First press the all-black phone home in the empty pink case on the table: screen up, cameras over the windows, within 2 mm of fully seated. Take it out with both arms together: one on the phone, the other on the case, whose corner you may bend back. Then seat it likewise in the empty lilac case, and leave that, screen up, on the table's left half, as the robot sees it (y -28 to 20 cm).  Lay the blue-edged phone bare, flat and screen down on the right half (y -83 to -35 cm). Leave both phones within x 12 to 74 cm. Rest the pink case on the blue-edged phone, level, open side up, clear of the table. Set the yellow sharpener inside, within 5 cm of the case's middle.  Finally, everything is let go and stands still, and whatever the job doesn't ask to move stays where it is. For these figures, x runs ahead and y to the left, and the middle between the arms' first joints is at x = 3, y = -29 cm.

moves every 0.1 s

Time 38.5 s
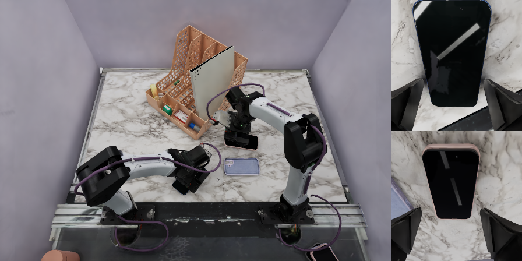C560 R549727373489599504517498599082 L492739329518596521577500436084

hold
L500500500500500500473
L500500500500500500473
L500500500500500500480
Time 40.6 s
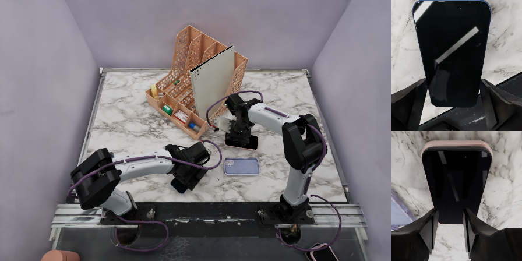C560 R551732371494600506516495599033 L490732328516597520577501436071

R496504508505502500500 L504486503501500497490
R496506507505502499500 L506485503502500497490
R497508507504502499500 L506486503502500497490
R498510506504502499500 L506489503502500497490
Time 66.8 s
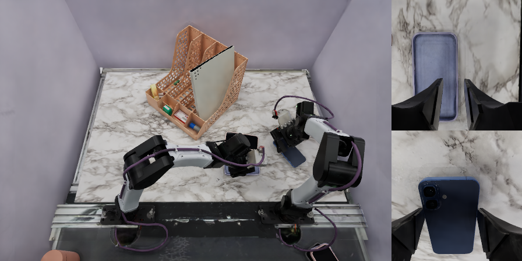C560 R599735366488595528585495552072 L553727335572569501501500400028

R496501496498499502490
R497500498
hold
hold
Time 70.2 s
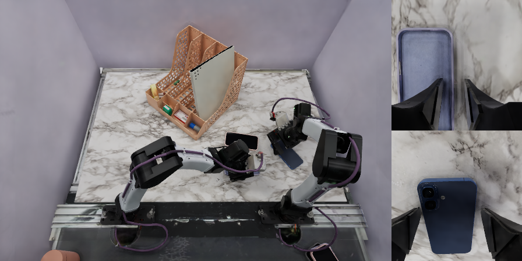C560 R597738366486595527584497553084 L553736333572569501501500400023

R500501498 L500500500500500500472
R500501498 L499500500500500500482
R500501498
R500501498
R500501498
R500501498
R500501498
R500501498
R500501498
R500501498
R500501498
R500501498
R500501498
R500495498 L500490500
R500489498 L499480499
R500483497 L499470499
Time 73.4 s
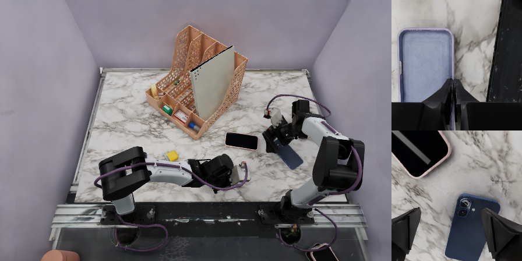C560 R583730367461588527569508572084 L533731322567573509515499401001

R474486508510487513500 L476485522502495496500
R473485508511487513500 L476484521502496496500
R473485509511486514500 L475486519502497497500
R470485508512485515500 L465490521501496498500
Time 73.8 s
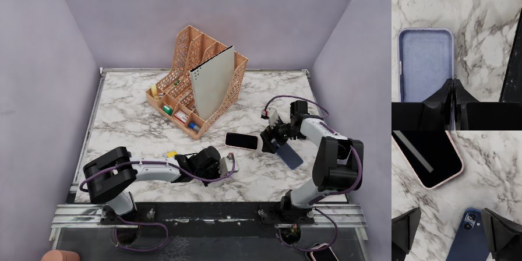C560 R577729368451582528561510579084 L524729329568572515522499402001

R474486507510487513500 L471490518502497498500
R473487507510487513500 L470491515501498499500
R472487507510487514500 L469492513501498500500
R469488506511485515500 L461494515500496500500
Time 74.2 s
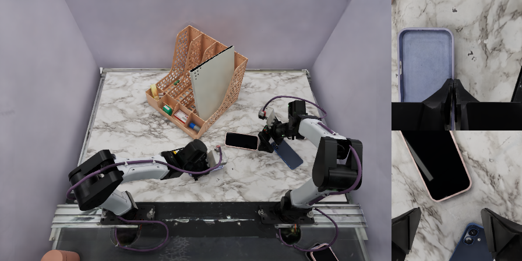C560 R572727369442576529552509585084 L514727335568571520528500404001

R473490505509487513500 L467495513500497501500
R473491505509487514500 L467495511500497500500
R472490505509487515500 L466496509500497501500
R470490505510486516500 L458498511499495501500
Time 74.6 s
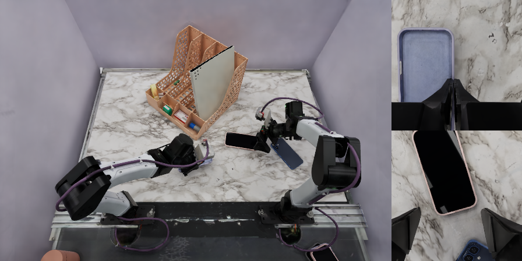C560 R566727370433569527544507590084 L503726340566570525535500406001

R474490504508488514500 L466497508500497501500
R473489505509487515500 L467496507500497501500
R473488505510487515500 L465498505499497501500
R470488505511486516500 L458499507498495501500
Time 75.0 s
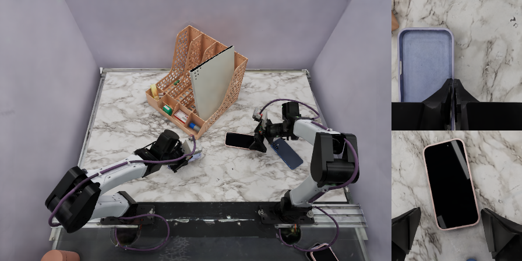C560 R560727371425561524535505594084 L491725345564570531543501410001

R474488504509488514500 L466499505499496501500
R476490504509488514500 L467500503499497501500
R477491504508488514500 L466501501498496501500
R476493504509488515500 L458501502498494500500
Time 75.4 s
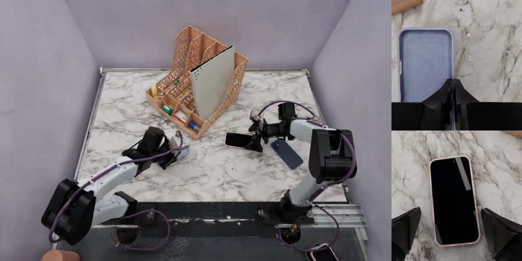C560 R555728372418554520526503596084 L479724349560570538551502414001

R479492503508490513500 L466500501498495500500
R484495503507492511500 L468501499498496500500
R489499502506494509500 L467502498498495500500
R491505502504495508500 L460503499498493499500
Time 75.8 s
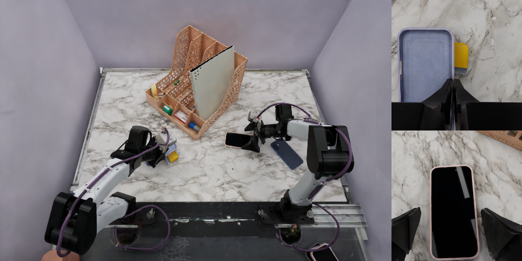C560 R552730373415549518521500598084 L467724351555570544561502421001

R492504500503496507500 L467502498498494499500
R493498501503496506500 L470501498498495499500
R493492502504497506500 L470502497498494498500
R493490502504497506500 L465502499499492498500
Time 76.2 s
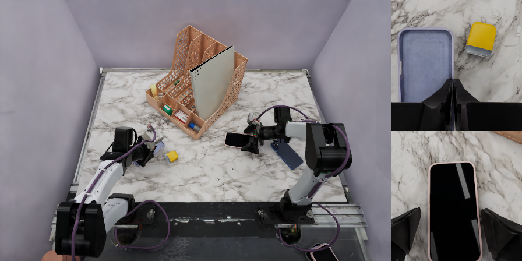C560 R552732373415549518521500598084 L455725353549570551570502429001

R493490501503497506500 L470502499499493498500
R493490500502497506500 L478503498499495498500
R494491500502497505500 L484505498499497497500
R495492500501497504500 L484507499499496497500
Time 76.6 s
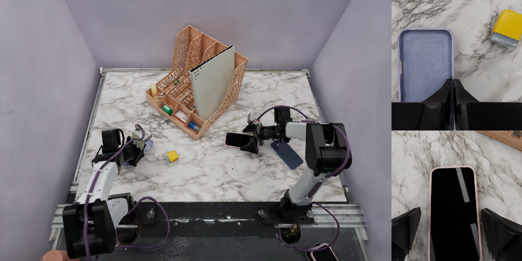C560 R550731373413545517519500598084 L445726354544570556578502437001

R497494501501498503500 L486507499499496497500
R499496502 L493504501
R500497503 L498503503
R501499503 L501504504502502498500
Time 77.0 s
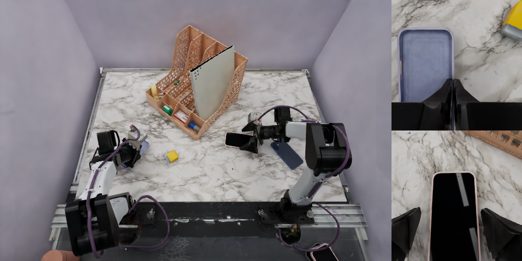C560 R550730373411543517518498598084 L442728354542571557580501441001

R501500502 L502507503502502498500
L502507503502502498500
R501502500 L502506504502502498500
R501502500 L501505505502502499500
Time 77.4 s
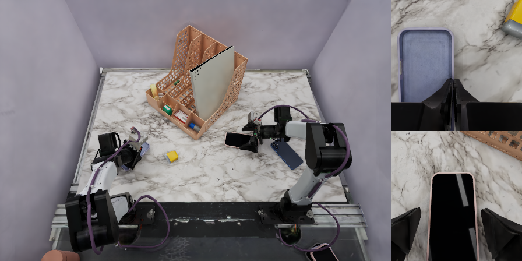C560 R550730373411543517518498598084 L442732354542571556580500441001

L501502505502502499500
L501500504502502499500
L501498504502502499500
L502498503502502499500
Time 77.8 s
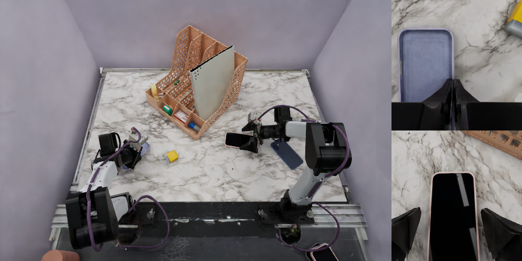C560 R550730373411543516518499598084 L441732354542571557580500440001

L502498502502502498500
L502499502501502498500
L502499502
L502499501
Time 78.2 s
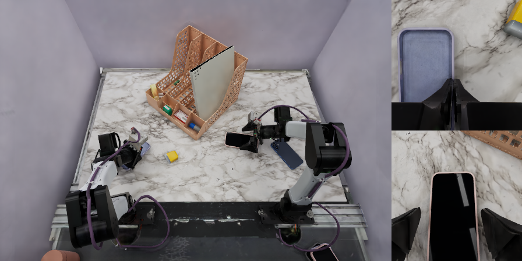C560 R550730373411543516518499598084 L442733354543570557580500440001

L501498501
L500497502
L500497502
L500497502
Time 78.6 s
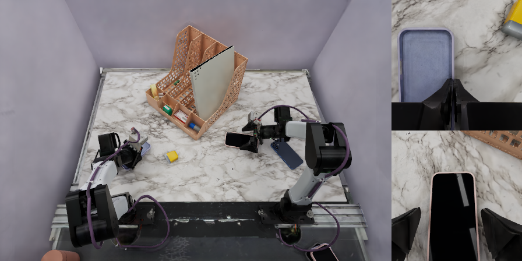C560 R550730373411543516518499598084 L442733354544570556579499439001

L499498502
L499498502
L499498502
L500498502
L500498502
L499498502
L499498502
L500498502
L500498501
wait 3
R499503500 L500502500
R498506500500499501500 L499503500
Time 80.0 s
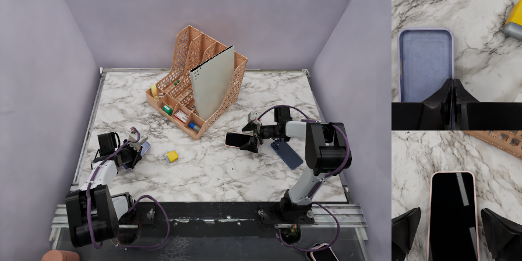C560 R550730373411543517518499598084 L442732355544569557579500439001

R497509499 L499505500
R497510499 L499506500
R497506499 L500510499
R497503499 L500513498
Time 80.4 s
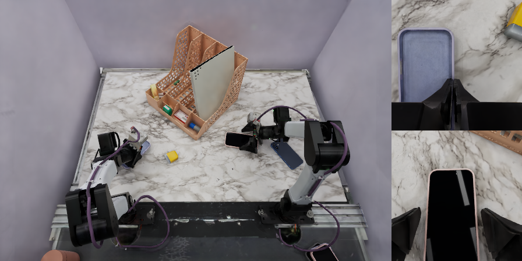C560 R550732374411543517518499598084 L442732356544569558579501439001

R497502497 L500513497
R497502496 L501513494
R497502496 L502512493
R497502496 L502512491498500499526
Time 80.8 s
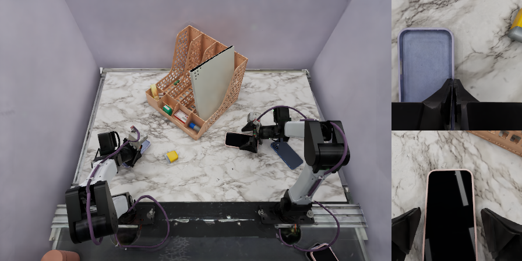C560 R550732374411543517518498598084 L441732357544568559579502439002

R497502495 L502512491497500499526
R497502495 L502512490497500499523
R498502495 L502510491497500499500
R499502496 L501507494
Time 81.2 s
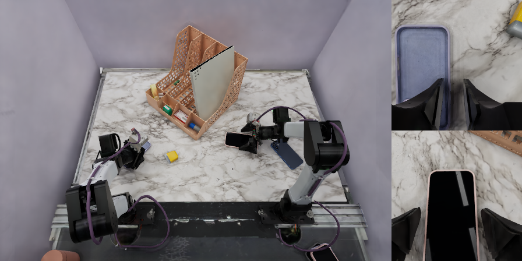C560 R549733373411543516517498598084 L442735355544569558579501439026

R499501497 L500503497
hold
hold
hold
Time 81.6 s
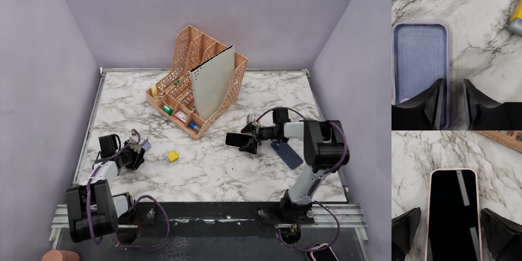C560 R549733373411543516517499599084 L442735355544569557579500439026

R499498500
R499498500
R499498500
R499498500
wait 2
R500502501501500501500
R500505501
R500507501501500501500
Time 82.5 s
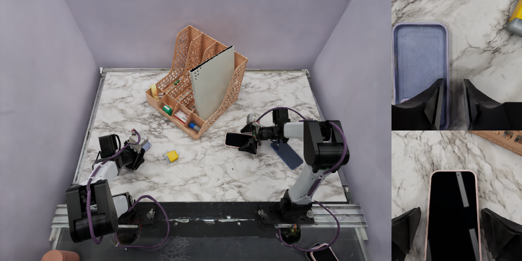C560 R549733373411542516517498599084 L442735355544569557579500439026

R501510500
R501510501
R501508501
R501506501
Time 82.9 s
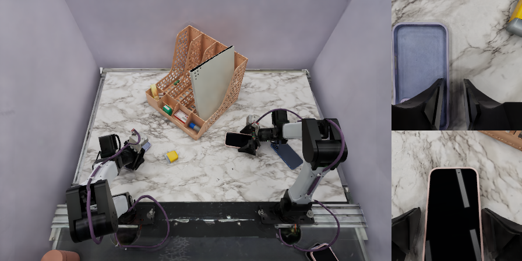C560 R549736373410542516517499599084 L442735355544569557579500439026

R501504501
R501503501
R501502500
R502502500
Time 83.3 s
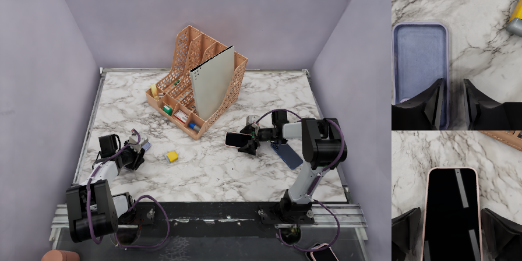C560 R549736373410542516517498599084 L442735355544569557579500439026

R501502499
R501502499
R502502499
R501501500
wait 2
R501500501500500500477
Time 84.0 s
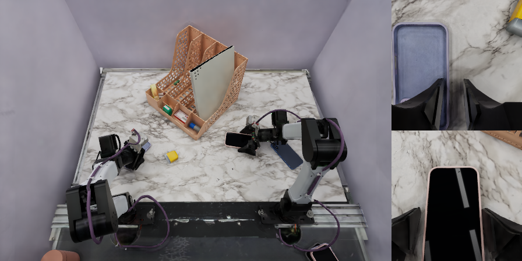C560 R549736373410541516517498599082 L442735355544569557579500439026

R501501501500500500477
R501501500500500500482
R500501499500500500487
R500500499500500500487
R500501499500500500487
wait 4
R500493499 L498497502
R500484498 L496494503
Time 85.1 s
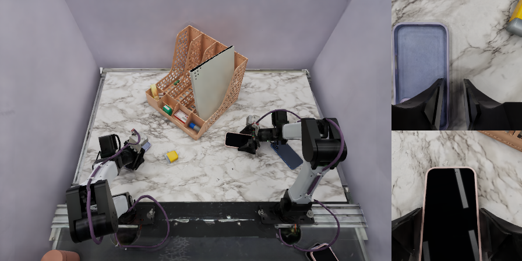C560 R549736373410541516517497599075 L442735355544569557579500439026

R500476499 L496488503
R500468499 L497482504
R500460501 L499476507
R499455507505500500490 L499475507
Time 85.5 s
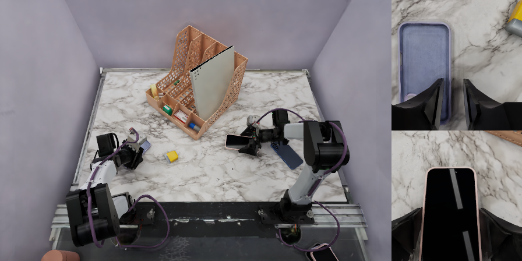C560 R549733370410542514517504599075 L441732355544569558580500440026

R493448505506501500490 L500478504
R486444501507502500490 L501480502
R485448498506503500490 L501483502
R481449492506504500490 L503481502502500499500
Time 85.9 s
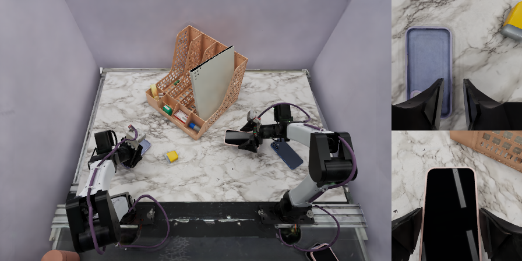C560 R545720368410541515517500599075 L441728355544569558580500440026

R482454489504506501490 L506478502503499497500
R482454488503508501490 L509475501505498496500
R486460496505507502490 L508478502504498496500
R482451495506508505490 L516467500508495491500
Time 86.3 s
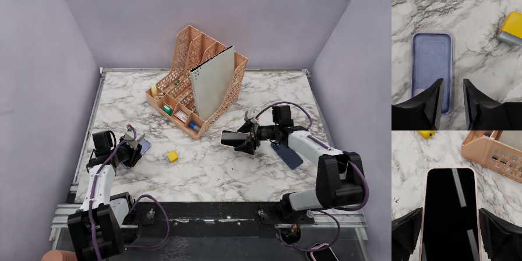C560 R540710362410539518520502598075 L442722354543565562581502441026

R478443491506510508490 L525457497511493487500
R472432484505511512490 L533446494514493481500
R468420482506511517490 L536445491514493477500
R469418485505511521490 L534454489509495473500
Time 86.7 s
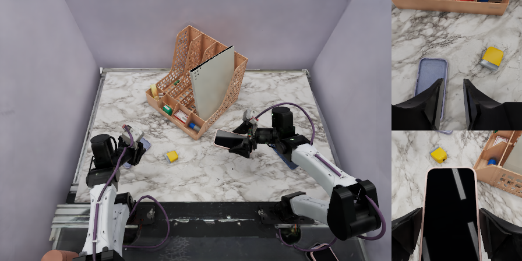C560 R532696353407531522524504597075 L449704353547544576584504446026

R470421486502511524490 L533459490506497472500
R471423487500510527490 L531457493507499472500
R473421488500509529490 L530451496510500472500
R475419490500507531490 L529448498512502472500
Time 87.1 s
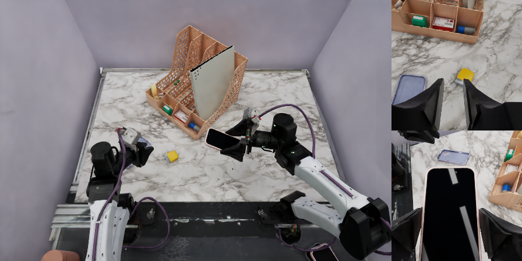C560 R522682344404514523525515596075 L458692349556525579583488445026

R477417490500505533490 L527447499512503471500
R479418491500503534490 L526445499512505471500
R481418489500502535490 L525443499512507471500
R483418489500500535490 L525441498512509472500
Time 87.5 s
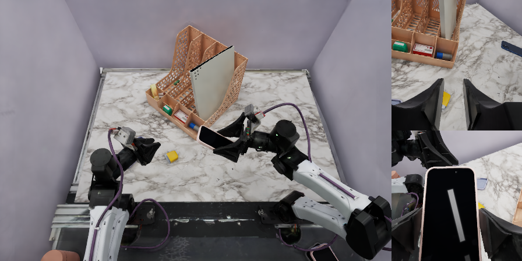C560 R515669339402494519516528595075 L466680347565503576574473439026

R483418489499499536490 L525440497513510472500
R486421489498498535490 L524441496513511473500
R488422489497497536490 L523442496512512473500
R492422488498496535490 L521442496511513473500
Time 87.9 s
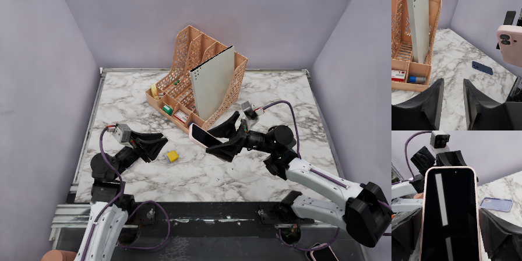C560 R507659334404476511501539592075 L473668345573482566557463427026

R494422489498496535490 L520441495511513472500
R501430493500500530490 L518439493512514473500
R507435497503503526490 L516438490513515473500
R511439500506506522490 L513438488513515474500
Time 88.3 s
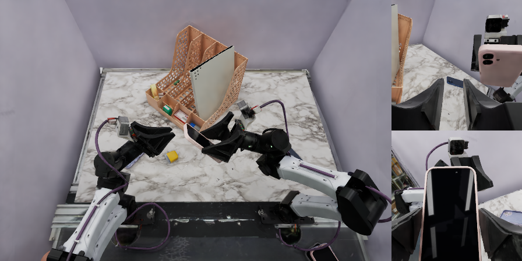C560 R504653331407464507490545589075 L480657344578464552536456417026

R511445503506507519490 L510440486513514475500
R510450503506507517490 L507444485513511478500
R510451503506507516490 L505446487513508481500
R510455503506507515490 L504449490512505483500
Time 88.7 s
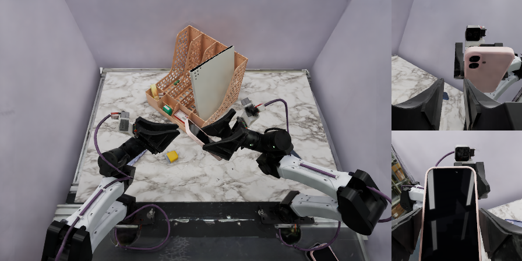C560 R504647331410458508488542590075 L485649342578452540518457412026

R509466503504506512490 L504453494510503486500
R507479502503505508490 L502461497507501488500
R504491502501503504490 L501468500505499490500
R501499503 L501473503503498491500
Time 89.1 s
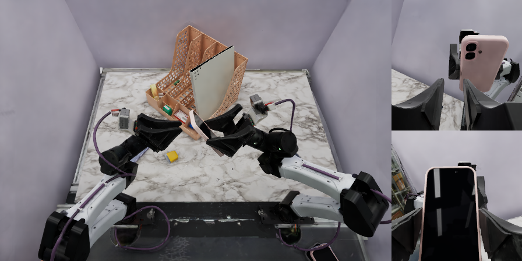C560 R506639331415449510488537592075 L487644340577446534512460409026

R499502502 L503475505502498492500
R499504502 L503475506502497492500
R499504501 L503476508502496493500
R499504501 L501479508502496494500
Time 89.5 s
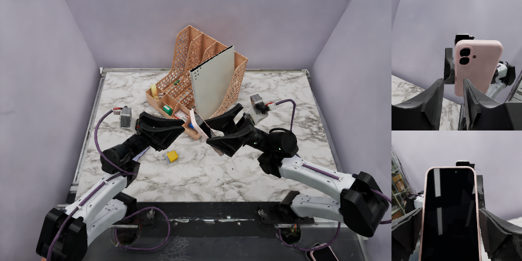C560 R507639331415449510488537592075 L489641340576444532509461409026

R499504501 L500483509501495495500
R499504501 L499485509501495495500
R499504501 L498486507501496495500
R499503501 L498486507501496495500
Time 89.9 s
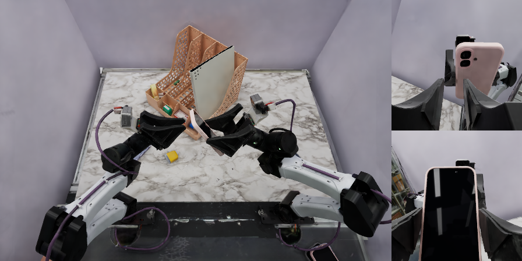C560 R506639331415449510489537592075 L489640341576443532510461408026

R499503500 L498486507500496495500
R499503499 L498487506501497495500
R499502499 L498491504500498497500
L498496503
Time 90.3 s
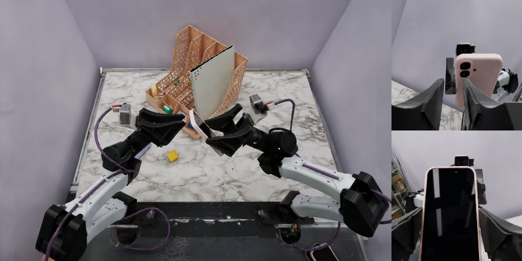C560 R506640332414450511489538592075 L489637342573441534511461409026

L498498500
L499499499
L499499498
L500499497
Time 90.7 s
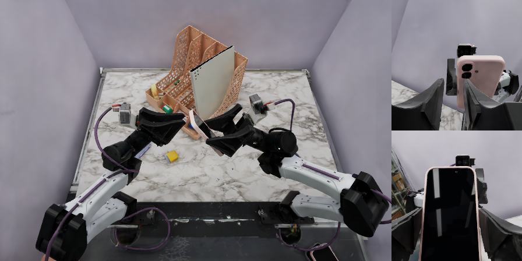C560 R506640331414450510489538592075 L489637343572440535511460409026

L500499498
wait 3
L501502500
hold
hold
L501502499
hold
hold
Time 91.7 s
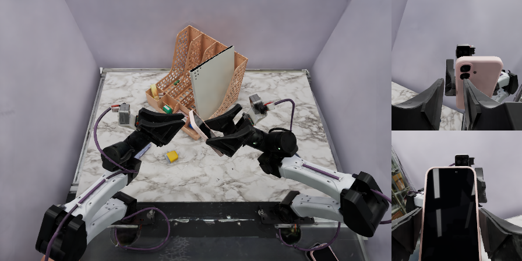C560 R506640331414450510488538592075 L489637342572440534511461409026

hold
L505499501
L508498502500499499500
L507497503
